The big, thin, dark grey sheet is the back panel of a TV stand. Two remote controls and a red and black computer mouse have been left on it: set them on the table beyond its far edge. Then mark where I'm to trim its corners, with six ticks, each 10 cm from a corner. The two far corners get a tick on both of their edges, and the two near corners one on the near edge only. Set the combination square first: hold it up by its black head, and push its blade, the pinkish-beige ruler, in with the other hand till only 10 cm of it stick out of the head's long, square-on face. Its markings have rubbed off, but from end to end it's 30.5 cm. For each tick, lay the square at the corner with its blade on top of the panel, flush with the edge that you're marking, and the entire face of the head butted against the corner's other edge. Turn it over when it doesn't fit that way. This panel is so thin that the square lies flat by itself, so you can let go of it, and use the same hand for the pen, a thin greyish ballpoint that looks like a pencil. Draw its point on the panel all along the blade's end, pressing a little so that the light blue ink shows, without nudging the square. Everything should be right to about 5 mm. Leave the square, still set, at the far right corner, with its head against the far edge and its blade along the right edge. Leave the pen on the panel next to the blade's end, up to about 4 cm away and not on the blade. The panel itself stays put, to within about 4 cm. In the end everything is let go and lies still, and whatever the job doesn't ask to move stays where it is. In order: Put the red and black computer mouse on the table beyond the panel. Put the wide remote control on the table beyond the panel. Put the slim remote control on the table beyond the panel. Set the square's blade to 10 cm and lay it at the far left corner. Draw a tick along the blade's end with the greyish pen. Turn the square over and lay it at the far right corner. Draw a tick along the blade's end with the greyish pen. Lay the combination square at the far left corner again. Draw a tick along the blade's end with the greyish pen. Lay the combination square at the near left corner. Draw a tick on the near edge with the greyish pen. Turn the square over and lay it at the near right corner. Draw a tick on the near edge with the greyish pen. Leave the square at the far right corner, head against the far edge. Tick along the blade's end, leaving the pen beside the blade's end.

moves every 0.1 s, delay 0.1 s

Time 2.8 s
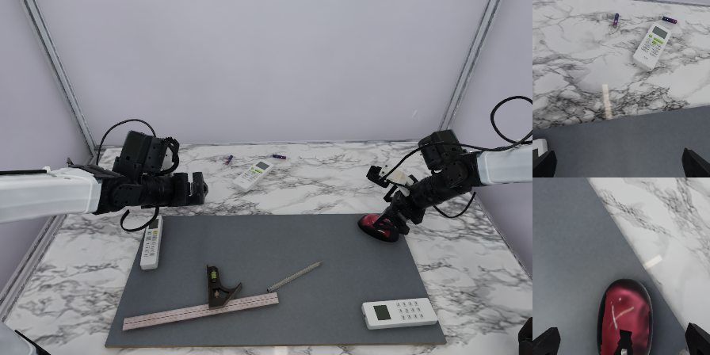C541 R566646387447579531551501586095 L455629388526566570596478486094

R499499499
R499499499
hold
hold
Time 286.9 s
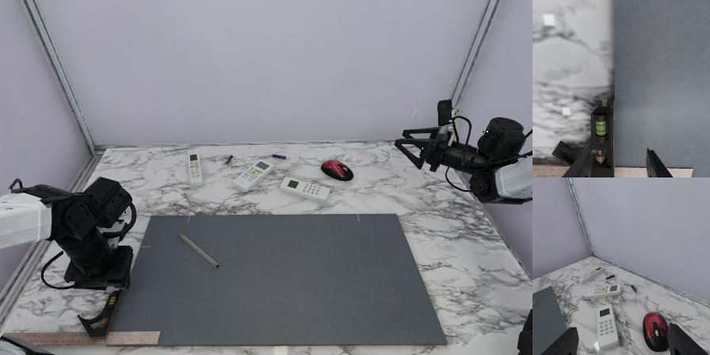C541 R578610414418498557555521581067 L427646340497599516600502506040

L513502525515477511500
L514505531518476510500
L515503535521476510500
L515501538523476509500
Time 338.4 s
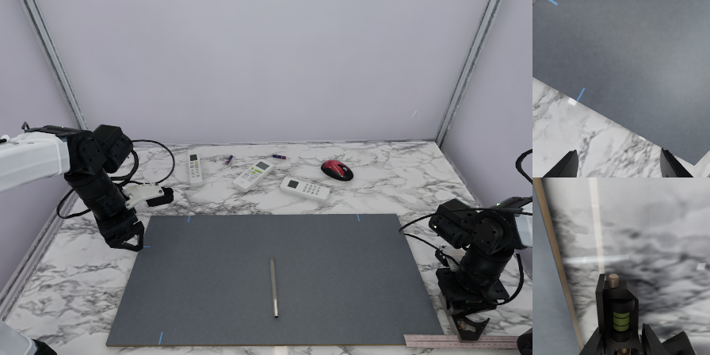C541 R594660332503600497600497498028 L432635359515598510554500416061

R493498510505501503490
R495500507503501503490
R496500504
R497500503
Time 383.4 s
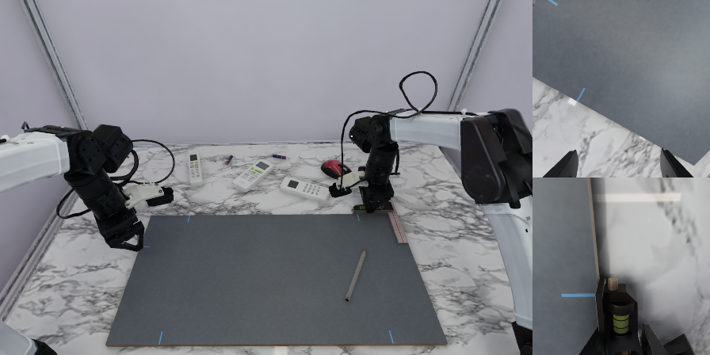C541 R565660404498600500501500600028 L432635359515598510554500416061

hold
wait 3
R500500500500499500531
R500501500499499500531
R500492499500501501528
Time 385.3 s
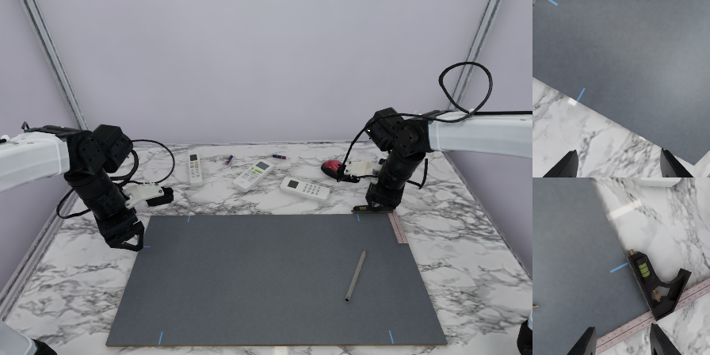C541 R563643390490595529547479586040 L432635359515598510554500416061

R489519496513530511500
R490519495513530511500
R491518495513531511500
R492517496513531511500
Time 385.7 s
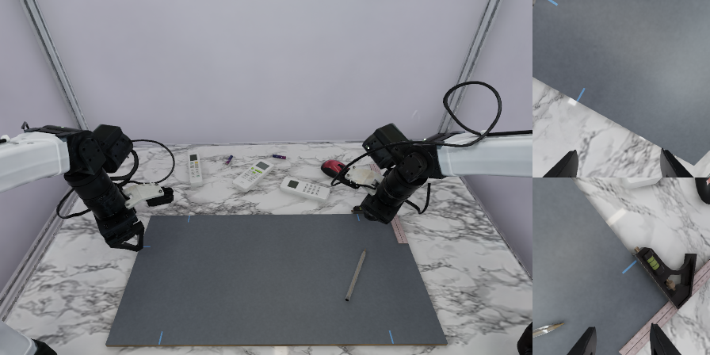C541 R561643385490590541565475571040 L432635359515598510554500416061

R492517496513531511500
R494517495513532511500
R495517494514532510500
R496516493514533510500
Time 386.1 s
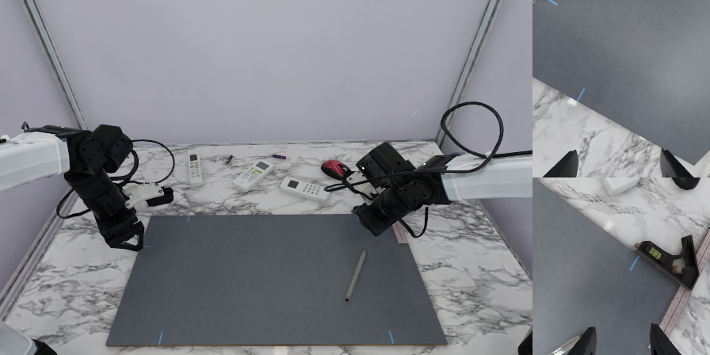C541 R558643379494583556585474547040 L432635359515598510554500416061

R497516492514533510500
R499516492514533510500
R501516491514533510500
R502516489514533509500
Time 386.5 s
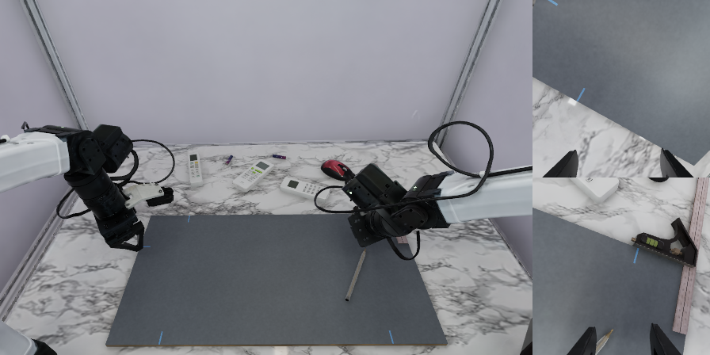C541 R555642374502575566596479521040 L432635359515598510554500416061

R503518487514534508500
R505521485513533506500
R507524485512533504500
R506522487512532504500
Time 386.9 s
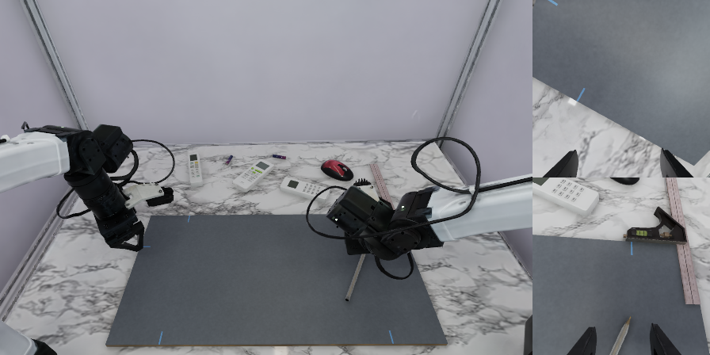C541 R553642368509568572599489497040 L432635359515598510554500416061

R505519488512531504500
R508518493510524501500
R510522494509521499500
R512524495508519497500
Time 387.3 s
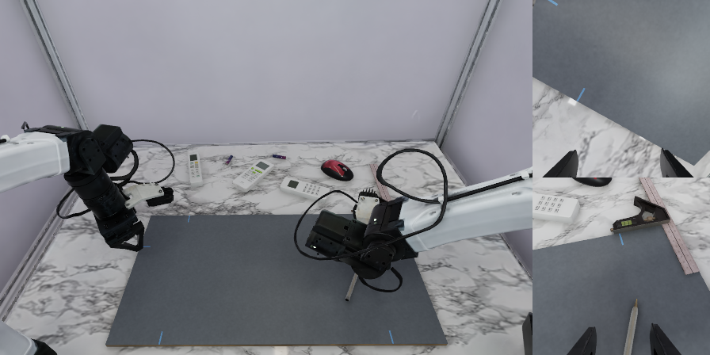C541 R552642363522563574596501471040 L432635359515598510554500416061

R509526496507517496500
R507525496506514496500
R508525498505511495500
R508525499505509494500
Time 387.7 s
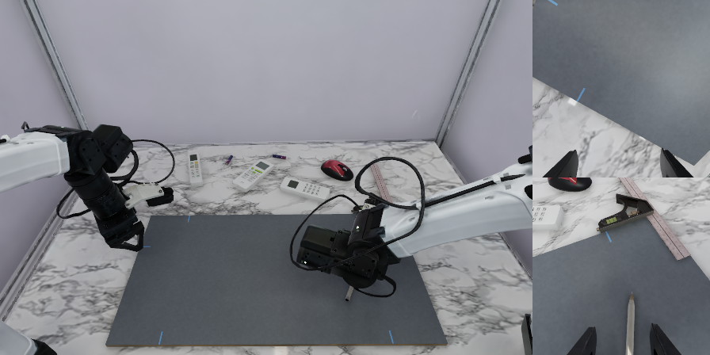C541 R552644361529561574591507459040 L432635359515598510554500416061

R507527500504507493500
R507527501503506492500
R507524502502504492500
R507521503502503491500
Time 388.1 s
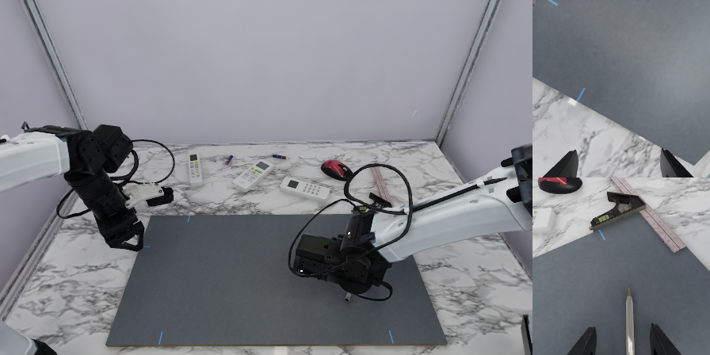C541 R552646360532560574589509455040 L432635359515598510554500416061

R506519503502502491500
R506519503501501491500
R507520503501501490500
R507519502500500491500
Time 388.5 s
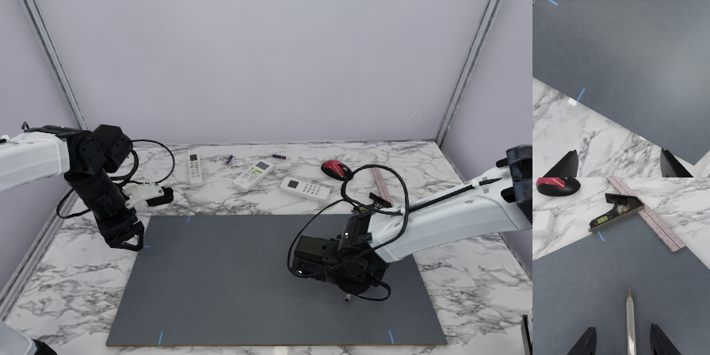C541 R552647361533559574588508454040 L432635359515598510554500416061

R505516501500500492500
R504511501500500495500
R502507500
R501503500
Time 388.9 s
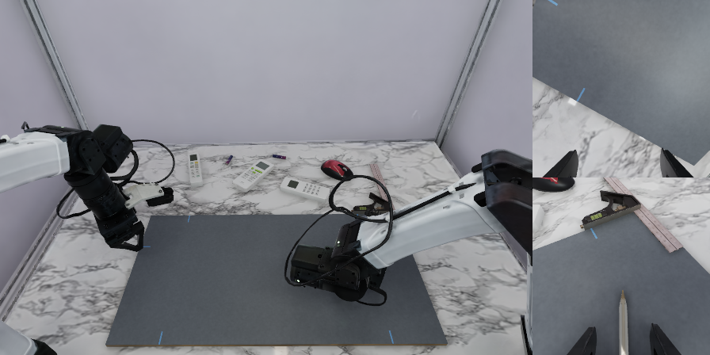C541 R554651361537556574589503454040 L432635359515598510554500416061

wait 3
R500505500
R500508499499502500500
R499513499
R499515499
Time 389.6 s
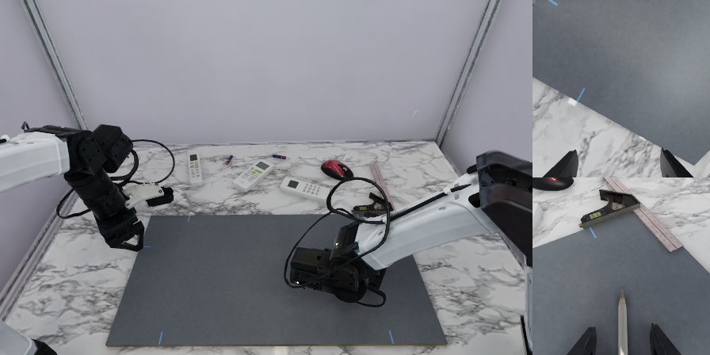C541 R554653361538556574588502453040 L432635359515598510554500416061

R498513499500502501500
R497508500500502502500
R497508500500502503500
R496508500
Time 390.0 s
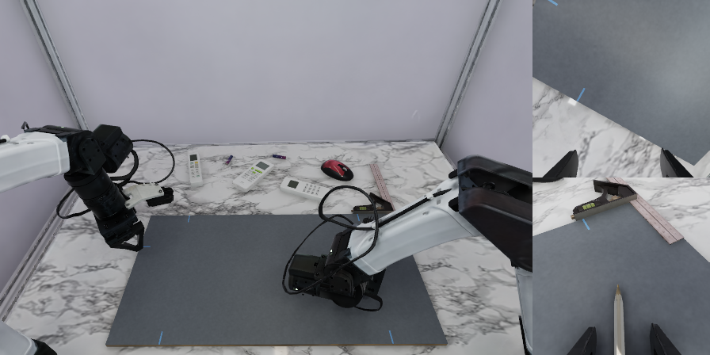C541 R554656361540555573587501451040 L432635359515598510554500416061

R496509500
R497509500
R498509499
R498506499
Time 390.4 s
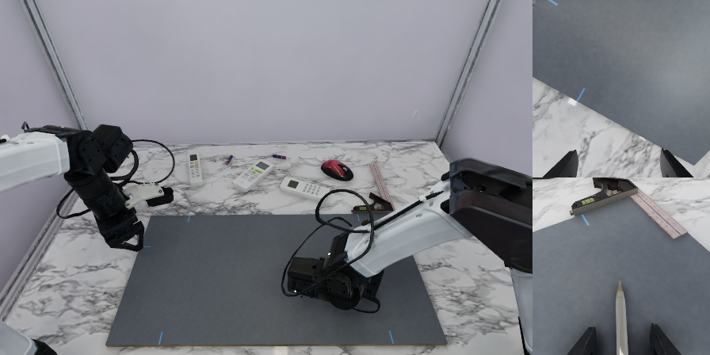C541 R554658361540555573587503451040 L432635359515598510554500416061

R499505499
R500504498
R500503498
R500503498
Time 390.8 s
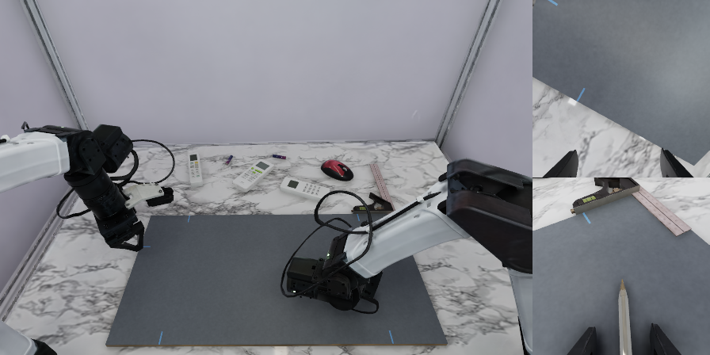C541 R553659361539556573587503451040 L432635359515598510554500416061

R501503498
R501503498
R500503498
R501503498
R501502498
R500502498
R500502498
R501502498
R501501498
R501501499
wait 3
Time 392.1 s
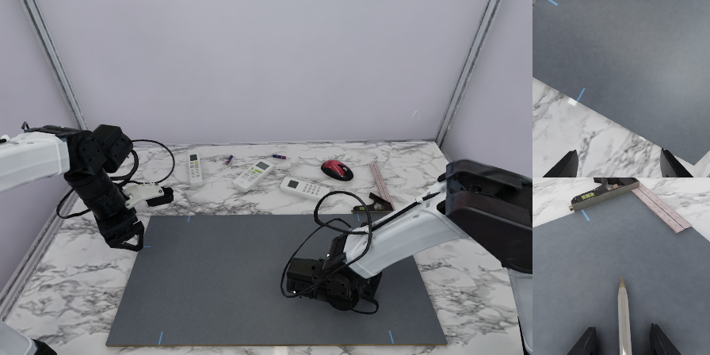C541 R553659361539556573587503450040 L432635359515598510554500416061

R501500500500500499460
R501500500500500499460
R500494500500500499478
R500488500500500500494
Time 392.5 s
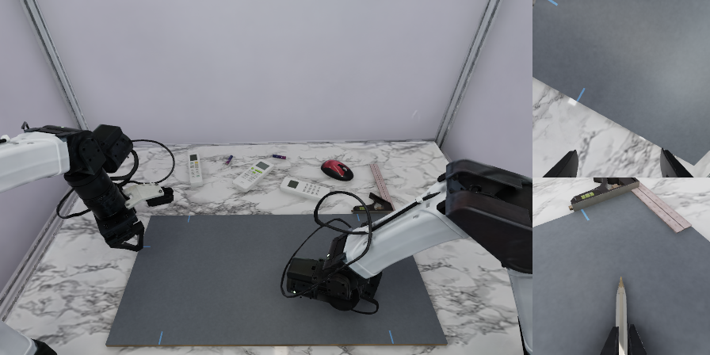C541 R553659361539556573587503450007 L432635359515598510554500416061

R504480502499502501494
R507472504497505503494
R512470509494511507494
R515470512492515511494
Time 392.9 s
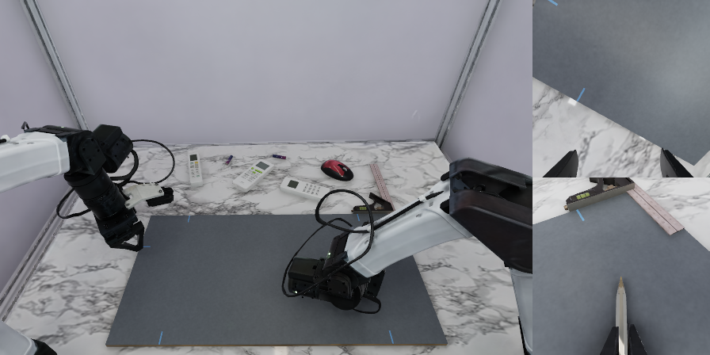C541 R555657360541558570586500449007 L432635359515598510554500416061

R519474516491520514494
R522479515489521514494
R520481512488521515494
R519481511488521515494
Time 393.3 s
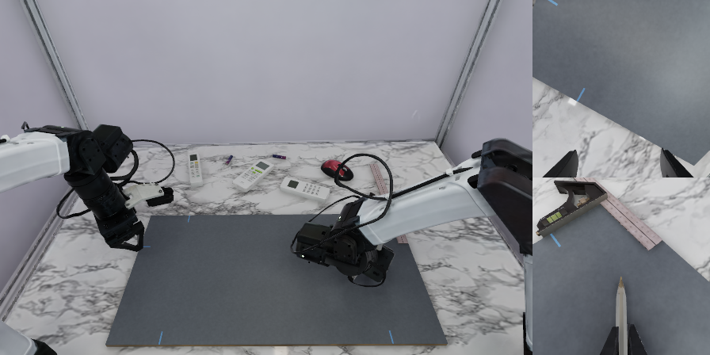C541 R561653364547568557576503435007 L432635359515598510554500416061

R519480511488521516494
R519479511488522516494
R519479510488522516494
R519478510488521516494
